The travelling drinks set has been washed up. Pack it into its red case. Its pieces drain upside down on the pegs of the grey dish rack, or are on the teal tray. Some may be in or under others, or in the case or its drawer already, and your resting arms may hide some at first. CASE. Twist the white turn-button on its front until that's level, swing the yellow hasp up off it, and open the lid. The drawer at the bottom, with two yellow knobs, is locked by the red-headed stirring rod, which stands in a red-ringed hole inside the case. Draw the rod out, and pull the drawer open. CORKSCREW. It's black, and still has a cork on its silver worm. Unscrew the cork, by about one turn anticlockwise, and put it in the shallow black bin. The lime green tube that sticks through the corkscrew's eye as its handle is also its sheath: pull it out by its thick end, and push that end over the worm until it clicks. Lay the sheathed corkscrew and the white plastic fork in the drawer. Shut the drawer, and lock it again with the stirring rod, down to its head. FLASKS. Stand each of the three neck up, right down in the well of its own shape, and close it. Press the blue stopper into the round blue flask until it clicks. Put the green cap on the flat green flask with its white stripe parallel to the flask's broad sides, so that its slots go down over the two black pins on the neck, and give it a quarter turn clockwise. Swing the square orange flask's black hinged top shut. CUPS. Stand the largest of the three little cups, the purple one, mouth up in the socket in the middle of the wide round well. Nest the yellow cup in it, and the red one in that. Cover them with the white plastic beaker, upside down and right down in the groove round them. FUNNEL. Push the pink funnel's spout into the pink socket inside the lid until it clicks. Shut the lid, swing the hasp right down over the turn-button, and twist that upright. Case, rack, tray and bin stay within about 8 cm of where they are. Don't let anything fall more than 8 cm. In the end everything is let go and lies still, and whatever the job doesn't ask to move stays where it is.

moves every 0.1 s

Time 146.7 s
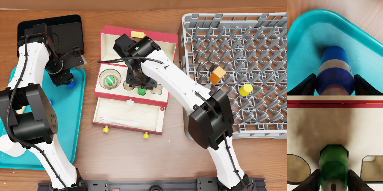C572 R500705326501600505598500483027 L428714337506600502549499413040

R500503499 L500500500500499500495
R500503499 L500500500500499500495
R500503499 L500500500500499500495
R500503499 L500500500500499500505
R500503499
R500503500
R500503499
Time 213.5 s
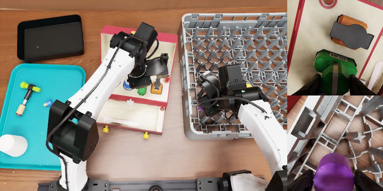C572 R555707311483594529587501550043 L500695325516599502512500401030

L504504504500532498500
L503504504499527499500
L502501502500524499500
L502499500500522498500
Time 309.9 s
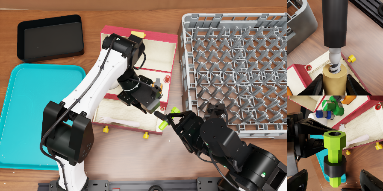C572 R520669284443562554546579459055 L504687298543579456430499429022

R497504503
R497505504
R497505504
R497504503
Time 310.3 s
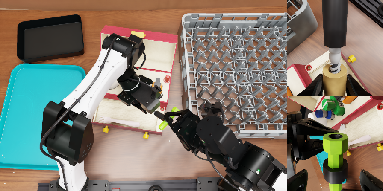C572 R519670285442562554546579459055 L504687298543579456430499429022

R497504504
R497504504
R498504504
R497505503
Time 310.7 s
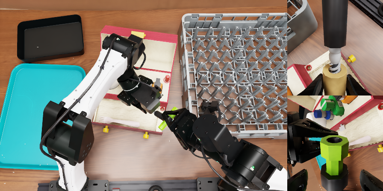C572 R517672287443562553547578459055 L504687298543579456430499429022

R496505503499500501500
R497504503
R499503501
R499501500
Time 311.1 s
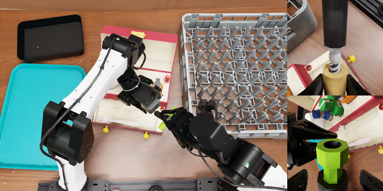C572 R516674288443562553547578458055 L504687298543579456430499429022

hold
hold
R501499501499500501469
R501499501499500501469
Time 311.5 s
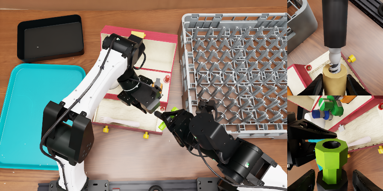C572 R516674288443562553546578458034 L504687298543579456430499429022

R500499500499500501485
R500500500500500500495
R500499500500500500495
R500499500500500500495
R500499500500500500505
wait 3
R500499500508491493500
R500499500516483485500
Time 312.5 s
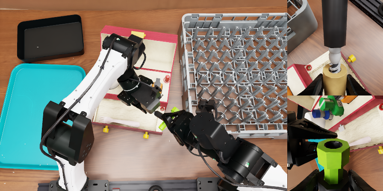C572 R516674288442562553549578462029 L504687298543579456429499429022

R500499499529470474500
R500499499538461466500
R501498499544454461500
R501498499547451458500
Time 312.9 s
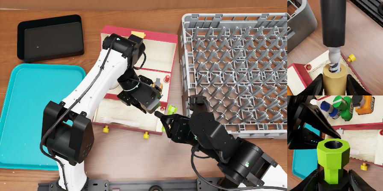C572 R516674288443563553577563509029 L504687298542579456429498429022

R501498498549450457500
R501498498549450456500
R501498498549449456500
R501498498549449456500
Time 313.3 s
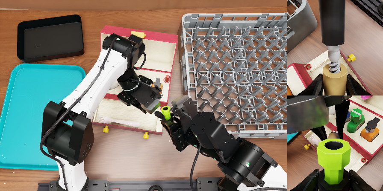C572 R516674288443563553574513566029 L504688298542579456429498429022

R501497498550449456500
R501497498550449456500
R501497498549449456500
R501498497549449456500
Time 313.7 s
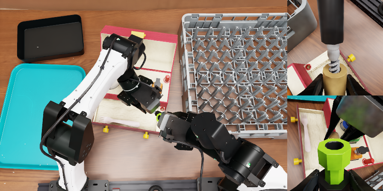C572 R517673288443562554528453584029 L504688298542579456430498429022

R500498497549449456500
R500498497549448456500
R500499497548449456500
R500499496548449456500
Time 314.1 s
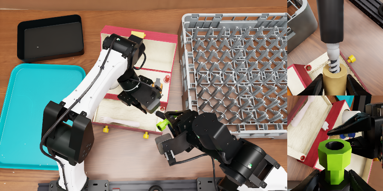C572 R517673288443561555465422551029 L504687298543579456430498429022

R500500497541456462500
R500501497533463468500
R500501497521476479500
R500501497512485487500
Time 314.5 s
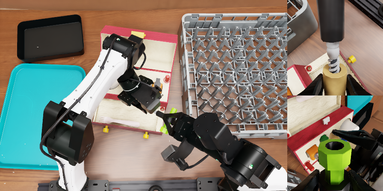C572 R517672288442561555433427510029 L505687298543578456430499429022

R500501497506492493500
R500501497502495496500
R500501497501497497500
R500501497
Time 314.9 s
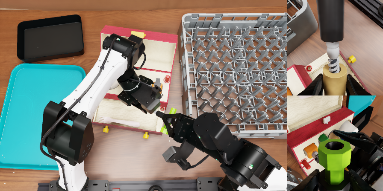C572 R517672288442561555429429504029 L505687298543578456430499429022

R500500497
R500500498
hold
hold
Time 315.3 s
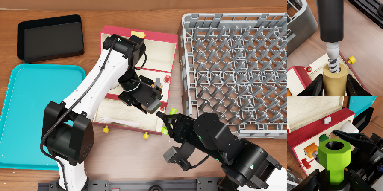C572 R518672288442561554429430503029 L505687298543578455429499429022

hold
R500500499500500500524
R500500499500500500524
R498497501501500502513
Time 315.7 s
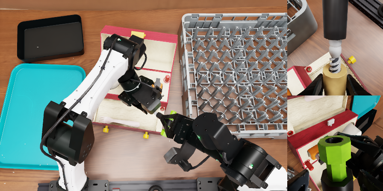C572 R518674287444563553427432505052 L505687298543579455429499429022

R498497502
R498497502
R498497501
hold
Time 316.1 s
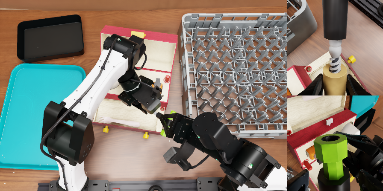C572 R518673287443562553428431504052 L505687298543579455429499430022

hold
R506493494
R513487489
R515483487494506506500
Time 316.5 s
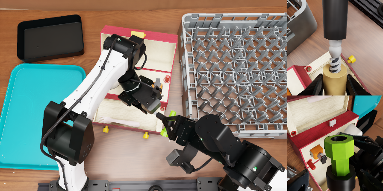C572 R520673285444564553427432505052 L505687298543579455429499430022

R511478490489513513500
R506483495477526524500
R503490498466537532500
R502493499458544539500
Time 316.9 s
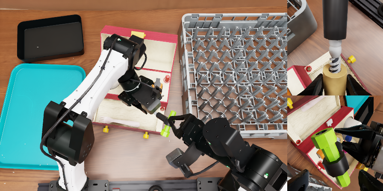C572 R522669283443563553448422536052 L505687298543579455429499430022

R502493500454548542500
R502493500452550544500
R501494500451551544500
R501494499451552545500
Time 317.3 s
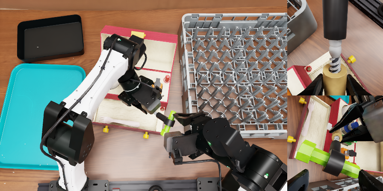C572 R522669283443563553508440580052 L505687298543579455429499430022

R502494500450552545500
R502494500450552545500
R502494500451552545500
R502494500451552545500
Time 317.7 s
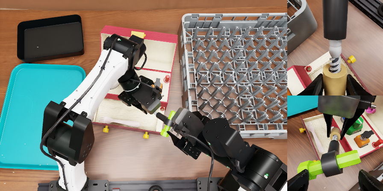C572 R521669283442563552564495576052 L505687298543579455429499430022

R502494501450553545500
R502494501451552544500
R501495501452551543500
R499499503461541534500
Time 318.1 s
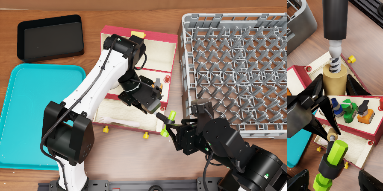C572 R522669283442563552581552526052 L505687298543579455429499430022

R496504505469532526500
R492513508480520515500
R490525511487512506500
R492519510493507502500
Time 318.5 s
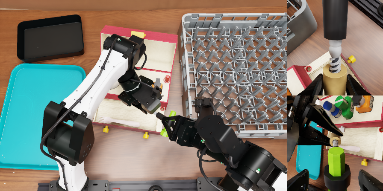C572 R518671286442563552573569499052 L505687298543579455429499430022

R495507507498504502500
R498499505501503502500
R501500502
R503503501
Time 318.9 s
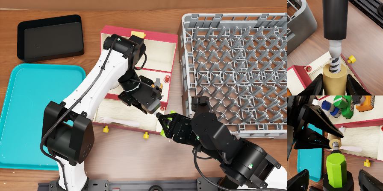C572 R516672287441562552571570496052 L505687298543579455429499430022

R503503502
R503503502
R504503502
R504504502
R503503502
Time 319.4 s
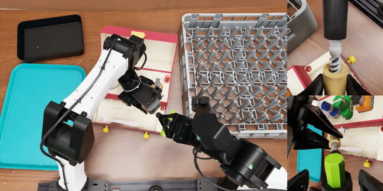C572 R517672287442562552571570496052 L505687298543579456429499430022

R502502501
hold
hold
R500500500500500500472
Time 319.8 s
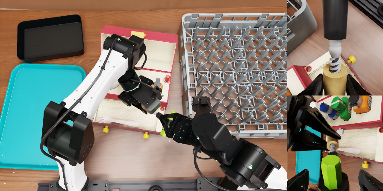C572 R517673287443562553572570496044 L505687298543579456429499430022

R500500500499499500472
R500500500499499500486
R499500500499499500494
R499500499499499500494
R499500499500499500494
R499500499500499500504
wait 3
R499500500508491492500
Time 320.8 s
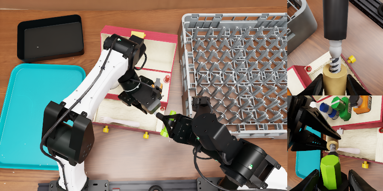C572 R517673287443562553572569497029 L505687298543579456429499430022

R500499499517482485500
R500499499529470474500
R500499499537462467500
R501499499542456462500
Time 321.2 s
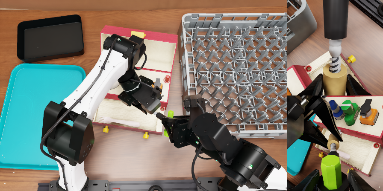C572 R517673287442562553582547534029 L505687298542579456429498430022

R501499499545454459500
R501499499546452458500
R502499499547452458500
R502498499547452458500
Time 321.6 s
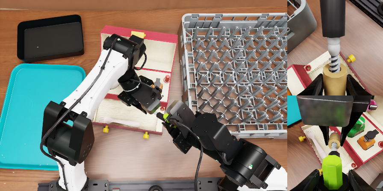C572 R517673287442562553562491578029 L504688298542579456429498430022

R502498499547452458500
R502498499547452457500
R502498499547452457500
R502498499547452458500
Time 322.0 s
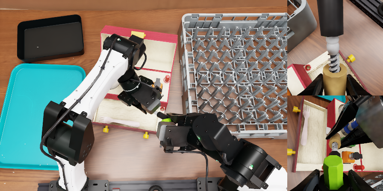C572 R517673287442562553507439579029 L504688298542579456430498429022

R502497499548451457500
R502497499547452458500
R502498499547452458500
R502498499539460465500
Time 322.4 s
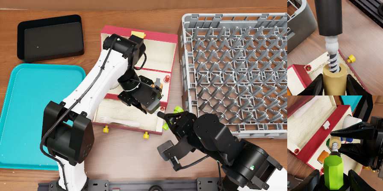C572 R517672287442562554449422535029 L504687298543579456430498429022

R502498499531468471500
R502499500520480481500
R502499500511489489500
R502499500505495495500
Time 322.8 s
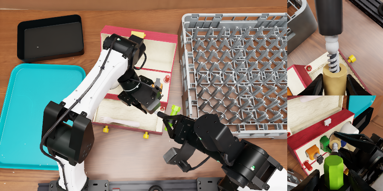C572 R518672287442561553430429505029 L504687298543579456429499430022

R501499500502498497500
hold
hold
R502498500
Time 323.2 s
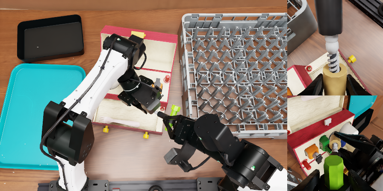C572 R518672286442562553429430503029 L505687298543579456429499430022

R501498500
hold
hold
L498501500
L498501501
L498501500
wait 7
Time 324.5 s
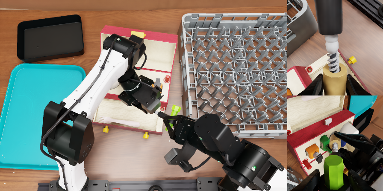C572 R518672286442562553428430504029 L505687298543578455429499429022

hold
R502497499
R504496497
R504496497
R505495496
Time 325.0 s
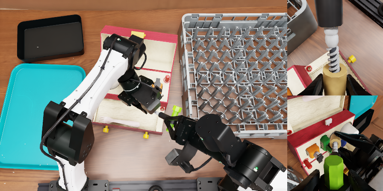C572 R519671286443562553428431504029 L505687298543579456429499430022

R505495496
R505495496
R505495496
R506495496
